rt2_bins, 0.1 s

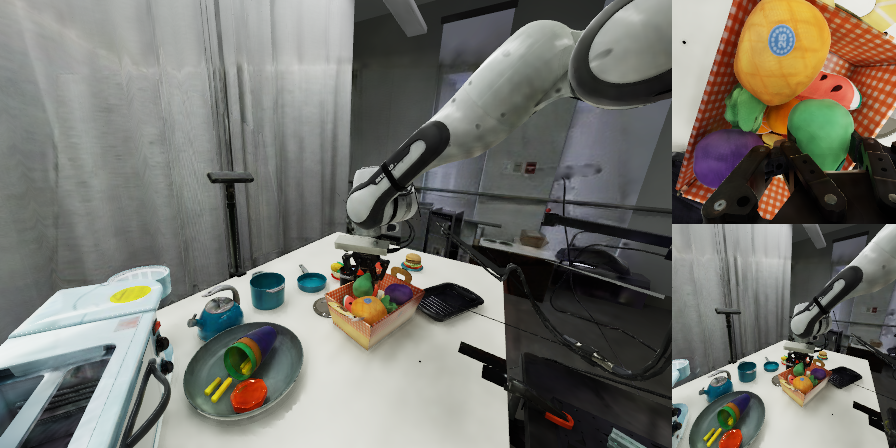R 605 -141 116, -3 -1 -100, 97 23 -3, 50. Camera 318 437 490, 55 -79 -28, -81 -58 4

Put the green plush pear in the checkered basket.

0 128 128 127 127 128 128 225
